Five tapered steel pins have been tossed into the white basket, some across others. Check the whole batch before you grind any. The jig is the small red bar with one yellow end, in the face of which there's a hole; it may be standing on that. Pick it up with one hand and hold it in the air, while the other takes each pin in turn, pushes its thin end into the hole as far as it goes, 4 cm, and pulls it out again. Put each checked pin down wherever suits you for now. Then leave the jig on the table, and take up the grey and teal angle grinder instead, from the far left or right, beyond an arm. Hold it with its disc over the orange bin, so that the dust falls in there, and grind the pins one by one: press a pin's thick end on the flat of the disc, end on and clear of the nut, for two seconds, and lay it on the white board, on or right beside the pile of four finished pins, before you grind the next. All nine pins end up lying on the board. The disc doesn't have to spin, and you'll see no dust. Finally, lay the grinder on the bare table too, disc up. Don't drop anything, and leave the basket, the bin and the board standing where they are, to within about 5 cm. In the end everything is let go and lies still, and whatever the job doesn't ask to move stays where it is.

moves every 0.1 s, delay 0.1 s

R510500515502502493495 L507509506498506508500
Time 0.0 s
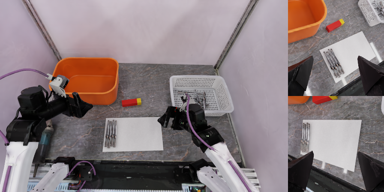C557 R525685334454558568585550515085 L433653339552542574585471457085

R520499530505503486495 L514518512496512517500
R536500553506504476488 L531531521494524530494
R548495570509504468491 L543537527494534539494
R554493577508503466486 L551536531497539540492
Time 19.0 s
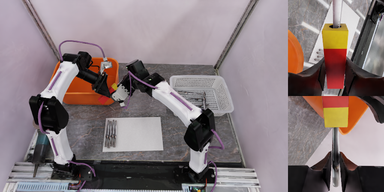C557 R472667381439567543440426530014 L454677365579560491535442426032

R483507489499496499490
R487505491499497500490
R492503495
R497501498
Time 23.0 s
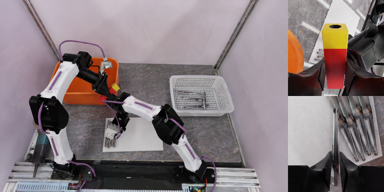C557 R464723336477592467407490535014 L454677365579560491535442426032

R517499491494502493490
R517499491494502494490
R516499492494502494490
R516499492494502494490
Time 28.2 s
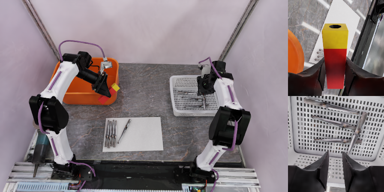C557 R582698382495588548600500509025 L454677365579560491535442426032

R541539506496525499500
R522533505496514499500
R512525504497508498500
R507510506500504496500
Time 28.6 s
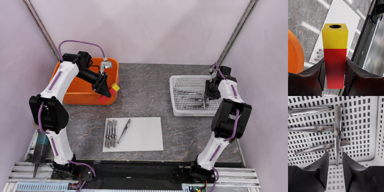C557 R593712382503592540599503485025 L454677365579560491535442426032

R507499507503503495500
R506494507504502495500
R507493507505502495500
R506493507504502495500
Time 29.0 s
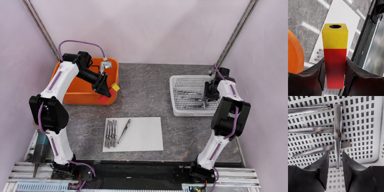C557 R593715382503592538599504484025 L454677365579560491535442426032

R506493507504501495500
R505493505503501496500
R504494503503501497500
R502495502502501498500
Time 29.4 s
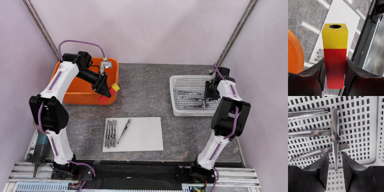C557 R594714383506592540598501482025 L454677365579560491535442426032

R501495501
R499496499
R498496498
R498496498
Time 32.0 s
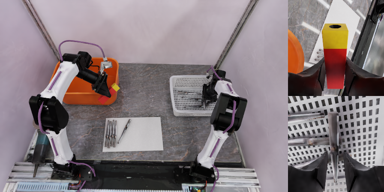C557 R594724383505594532599501483029 L454677365579560491535442426032

hold
R500499500501500500471
R500499500501500500471
R500499501501500500482
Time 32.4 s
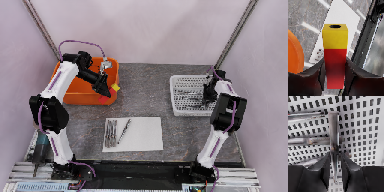C557 R594725383505595532599501483016 L454677365579560491535442426032

R501499500501500499487
R500499500500500500487
R501499500500500500487
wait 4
R501484501504500498490
R501470502507501497490
R494445503514503496490
R486421504520506494490
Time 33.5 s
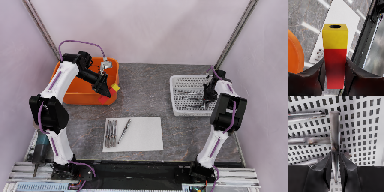C557 R594723384505594533599501484014 L454677365579560491535442426032

R463416507522508496490
R445423512522510499490
R430444512519511504490
R426462509516512508490
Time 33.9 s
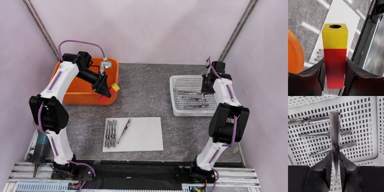C557 R582699386510585552598500482014 L454677365579560491535442426032

R428468508516514510490
R431463510519517512490
R432454513523519514490
R431448515526520516490
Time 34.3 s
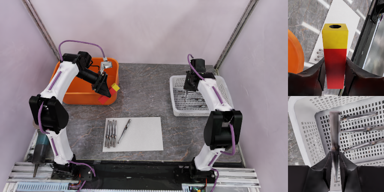C557 R557692388506581559597509478014 L454677365579560491535442426032

R432446516528521519490
R432445516529522522490
R433442517530523527490
R434439517531524530490
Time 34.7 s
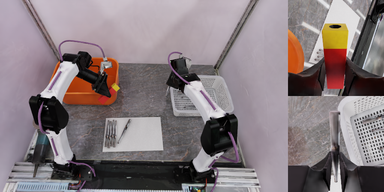C557 R532682389503569572592527471014 L454677365579560491535442426032

R435434518532525535490
R435429519533526538490
R434433516529523539490
R433439513525520540490
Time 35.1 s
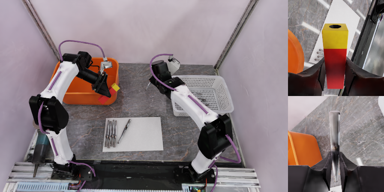C557 R509671390499553585577555466014 L454677365579560491535442426032

R439458508518513532490
R447477502512507523490
R464487499508504514490
R475488500506503510490
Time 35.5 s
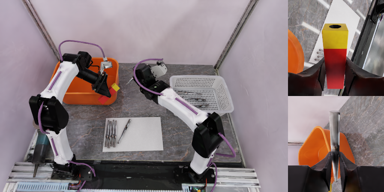C557 R488665389494543590560574469014 L454677365579560491535442426032

R485484503507503508490
R490482505507504507490
R493481507507504507490
R495481508507504507490
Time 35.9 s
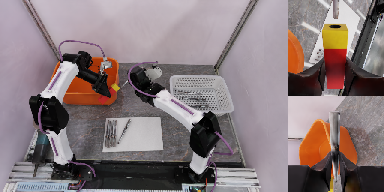C557 R483667386491543590559575470014 L454677365579560491535442426032

R497480509507504507490
R498480510507505507490
R498480509507505507490
R498480509507505507490
R498481509506504506490
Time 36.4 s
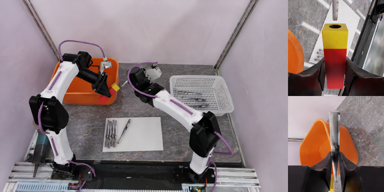C557 R483667387492542590558575470014 L454677365579560491535442426032

R498485506505503505490
R498491504503501503490
R499498501
R500502499
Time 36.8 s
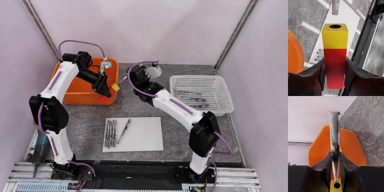C557 R482662389493537593553580473014 L454677365579560491535442426032

R500503499
R500504499
R500504499
R500504499
R500503499
R500503499
R500504499
R500503499
R498505496
R496507494498498498490
R494508493498498498490
R493509492498497498490
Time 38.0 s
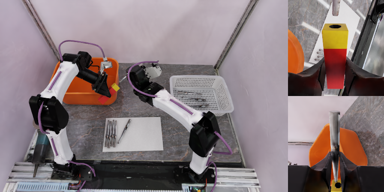C557 R481661389492536593553580473014 L454677365579560491535442426032

R492510492498497498490
R491512492498497498490
R494512493498498498490
R496511495498498498490
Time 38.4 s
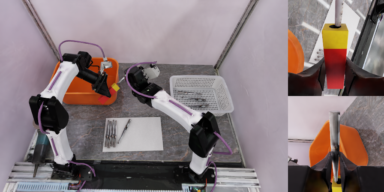C557 R479662387490536593554580474014 L454677365579560491535442426032

R499511497498499498490
R499511498498499498490
R499511498498499498490
R499511498498499498490
R499510498498499498490
R499509498
R499507498
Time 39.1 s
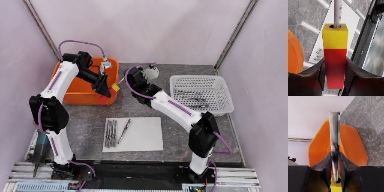C557 R478663386490537592554580474014 L454677365579560491535442427032

R500503498
R501498499
R502498500
R502498500
R502498500
R502498500
R502498500
R502498500
R502498500
R502498500
R495501496500499499490
R488503491500497499490
R489503492500497499490
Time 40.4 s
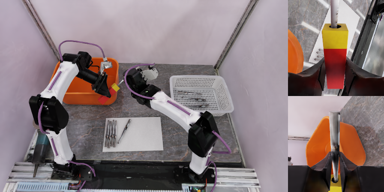C557 R477665386489538592556579474014 L454677365579560491535442427032

R491503494
R496502499
R498502500
R498502500
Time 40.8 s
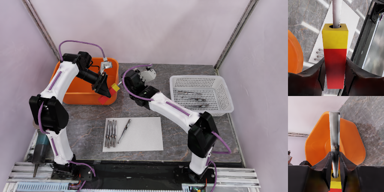C557 R475665384487539591557578475013 L454677365579560491535442427032

R498502500
R498502500
R498502500
R499502501
R499501501
hold
R493503497499499499490
R487506493499498499490
R484507491499497499490
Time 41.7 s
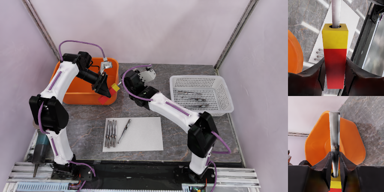C557 R474666383487539591557578475013 L454677365579560491535442427032

R485506491499497499490
R492503496
R496501499
R496501499
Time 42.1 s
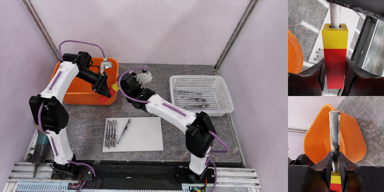C557 R471667381485539591558578476013 L454677365579560490535442427032

R496501499
R496501499
R496501499
R496501499
R497501499
R497501499
R498501499
R498501498
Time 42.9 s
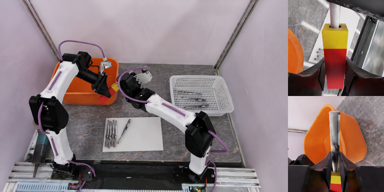C557 R470667381485539591558578476013 L454677365579560491536442427032

R498501498
R498501498
R499501498
R499501499
hold
R510496506500502500490
R521492513501505501490
R533488520501507502490
R544484527502510502490
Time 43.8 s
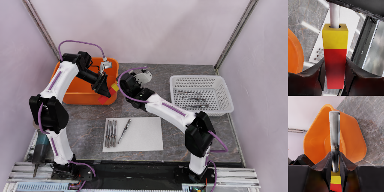C557 R470668382484540591558578476013 L454677365579560491536442427032

R551481529502510502490
R559479532502511501490 L499500497
R560483528500511498490 L498500495497500500490
R557487521499509496490 L498500495497500500490
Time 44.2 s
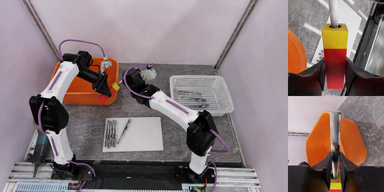C557 R478666388486541590554580472014 L455677366580560492535444425032

R541506496493502491490 L498500496497500500490
R526519475489496490490 L498500497
R516531454486491489490 L498501500
R514541441483489489490 L498501501
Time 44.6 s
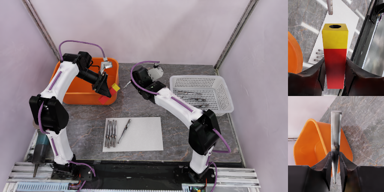C557 R486676385490554584563569463013 L455677365580560490535441427032

R516544433482488488490 L498501502
R519544432481489488490 L499502502
R525542432482490488490 L499501502
R529540432482490488490 L500501502
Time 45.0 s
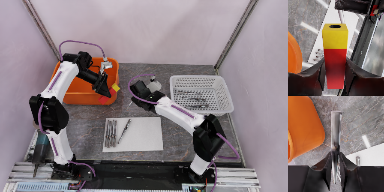C557 R487692365487571569575552460013 L455677365580560490535442427032

R534539431481490487490 L499501502
R537538431481491487490 L500501502
R539535437483492487490 L500501502
R540534441486493487490
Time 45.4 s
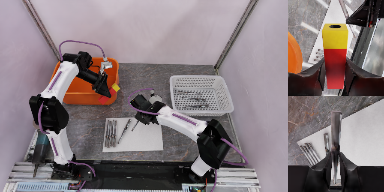C557 R493706343489586549586533461013 L455677365580560490534442426032

R534536460488496486490 L500502502
R527539476490498485490 L499502502
R519534492492500487490 L499502501
R516534498493501487490 L500502501
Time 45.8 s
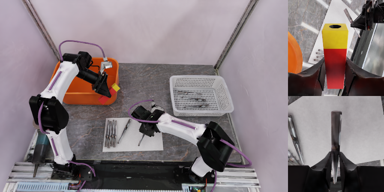C557 R500718329499594534592515463013 L455677365580560490534442426032

R514521500496501491490
R512508503500502495490
R509499505502502498490
R509497505503502498490
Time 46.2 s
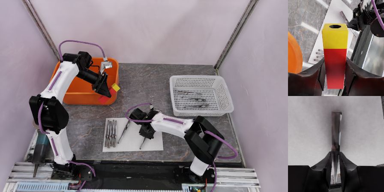C557 R501724328505596529593507463013 L455677365580560490534442426032

R509497505503502498490
R509497505503502498490
R509497505502502498490
R509497505502502498490
R508497504
R507497503
